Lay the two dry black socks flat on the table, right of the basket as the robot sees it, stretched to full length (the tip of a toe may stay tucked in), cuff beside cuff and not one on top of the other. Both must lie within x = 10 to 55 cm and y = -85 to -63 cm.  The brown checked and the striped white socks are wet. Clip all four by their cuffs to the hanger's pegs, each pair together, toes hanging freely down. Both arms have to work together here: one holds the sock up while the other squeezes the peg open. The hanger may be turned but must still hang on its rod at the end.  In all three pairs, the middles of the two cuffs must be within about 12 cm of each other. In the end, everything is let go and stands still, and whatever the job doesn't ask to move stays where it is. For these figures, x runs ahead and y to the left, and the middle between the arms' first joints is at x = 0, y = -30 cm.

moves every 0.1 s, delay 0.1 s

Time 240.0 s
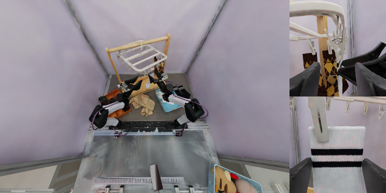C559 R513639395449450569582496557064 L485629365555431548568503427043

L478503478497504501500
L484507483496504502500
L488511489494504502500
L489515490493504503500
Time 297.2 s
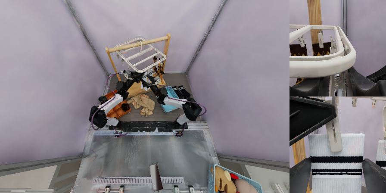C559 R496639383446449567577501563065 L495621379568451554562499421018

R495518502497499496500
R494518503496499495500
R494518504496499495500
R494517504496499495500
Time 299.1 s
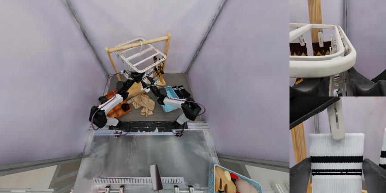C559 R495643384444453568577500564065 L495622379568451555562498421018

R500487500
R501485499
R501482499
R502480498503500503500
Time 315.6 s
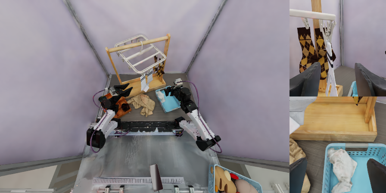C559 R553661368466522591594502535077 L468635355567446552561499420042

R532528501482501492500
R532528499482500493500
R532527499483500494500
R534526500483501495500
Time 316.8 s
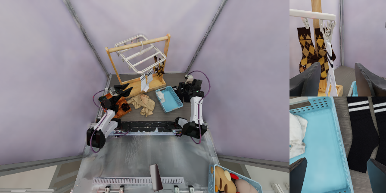C559 R591678374490561578599501512077 L468635355567446552561499420042

R524520498488500498500
R533520502487502498500
R526518500489501499500
R524522499487501499500
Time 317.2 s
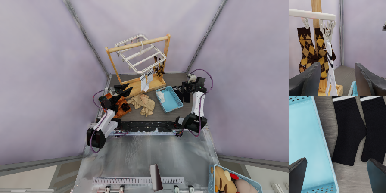C559 R599681376494568573600500508077 L468635355567446552561499420042

R524525499487502499500
R528526500486503498500
R529535500484505498500
R526539500483505499500
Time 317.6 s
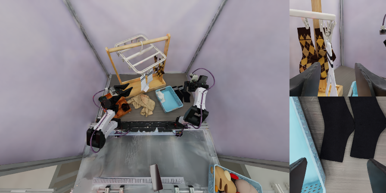C559 R609688378498576565600500503077 L468635355567446552561499420042

R520535499486504499500
R518538499486504499505
R515537499487504499505
R513536501488504499500
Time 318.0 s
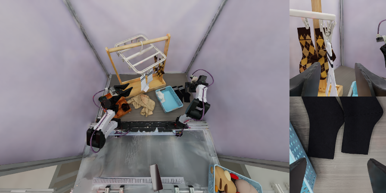C559 R614699379501585553600500498081 L468635355567446552561499420042

R509526501492503499500
R508521501494502499500
R507516502496502499500
R506519502495503500500
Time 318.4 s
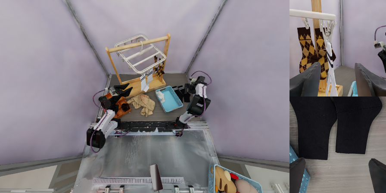C559 R617706379503588547600499496081 L468635355567446552561499420042

R504519501495502500500
R503516501496502500500
R503513500496502500500
R502513500496502501500
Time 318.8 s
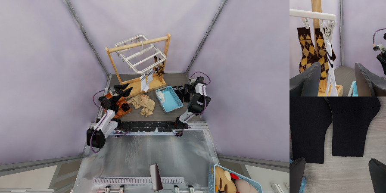C559 R619710380505590544600498493081 L468635355567446552561499420042

R501514499496502501500
R501513500496502501500
R500510499497501501500
R499508499
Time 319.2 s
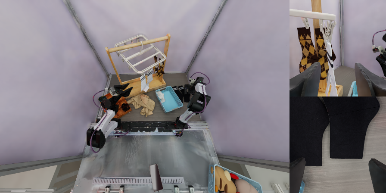C559 R620713380505591541600498492081 L468635355567446552561499420042

R498505498
R498504498
R498504498
R498504498
R498504498
R498503498
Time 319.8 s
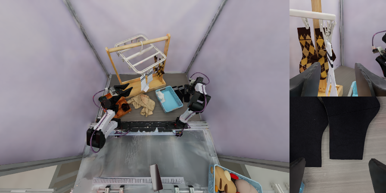C559 R620714380505591540600498492081 L468635355567446552561499420042

R498502498
R498501498
R499501498
R499501498
R499501499
R499501499
R499501499
R499501499
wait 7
R504513495
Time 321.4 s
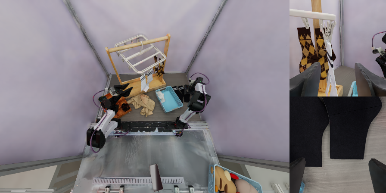C559 R620715380504592540600499491081 L468635355567446552561499420042

R508526489
R510535487
R512541485
R514536491503499499500
R513531495504498498500
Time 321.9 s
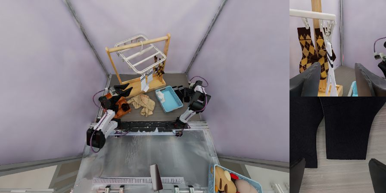C559 R621726374504593536599500490081 L468635355567446552561499420042

R510520500505498498500
R507517503505497498500
R504516504504498499500
R503515502504498499500
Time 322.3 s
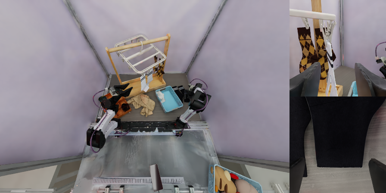C559 R623730373505593537600499490081 L468635355567446552561499420042

R500514501503498500500
R497512500503498500500
R495508501503499500500
R492507501
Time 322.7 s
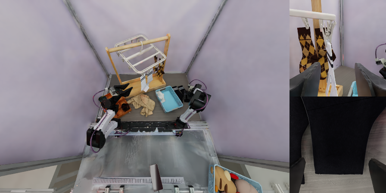C559 R623734374505592538600498491081 L468635355567446552561499420042

R493505501
R491504502
R490503502
R490503501
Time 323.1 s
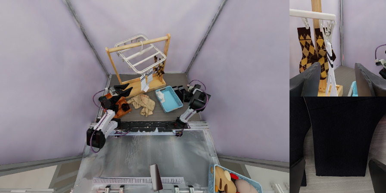C559 R622734374505592538600498491081 L468635355567446552561499420042

R492502500
R493502498
R494502497
R495502497
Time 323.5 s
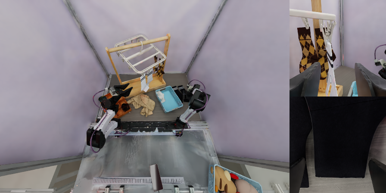C559 R621734375505592539600498491081 L468635355567446552561499421042

R495502497
R495502497
R495502497
R495503497
R496503497
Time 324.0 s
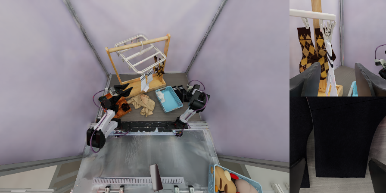C559 R621734375506591541600498491081 L468635355567446552561499421042

R497503497
R497503497
R497503497
R501499496
R504496496
R506496495
R509497494
R510497495
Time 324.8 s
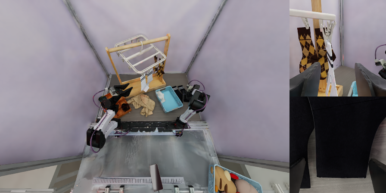C559 R621734375506591541600498491081 L468635355567446552561499421042

R508500496
R508503496
R508503496
R508503496
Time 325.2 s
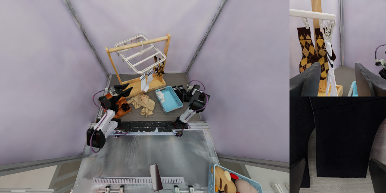C559 R620734374505591541600498492081 L468635355567446552561499421042

R508503496
R508503496
R508503496
R508503496
R508503496
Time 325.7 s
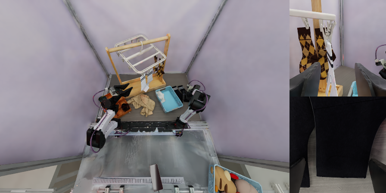C559 R621734374504591542600499492081 L468635355567446552561499421042

R508503496
R508503496
R508495496
R508487496
R508488496
R508489498
R509490502
R510491504
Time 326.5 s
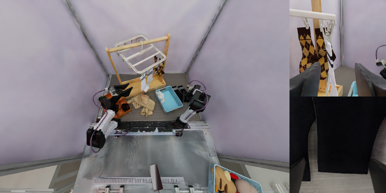C559 R620734372502592539600501492081 L468635355567446552561499421042

R510491504
R510491504
R510491505
R510491504
R510491504
R510491505502500497500
R509491506502500497500
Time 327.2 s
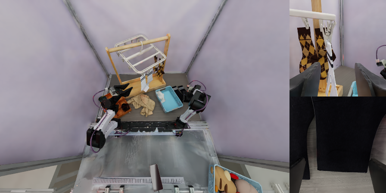C559 R621734372502593538600501492081 L468635355567446552561499421042

R507493507502499497500
R504496504
R502498502
hold
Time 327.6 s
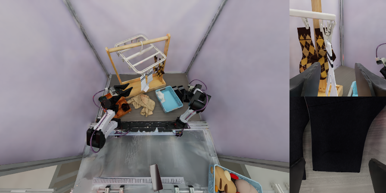C559 R623732373504592539600499492081 L468635355567446552561499421042

hold
R500501501501500500495
R500502501501500500495
R500504501501500500494
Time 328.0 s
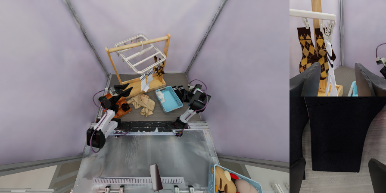C559 R623732373504592539600499492079 L468635355567446552561499421042

R500506501
R500509501
R500511501
R500511500
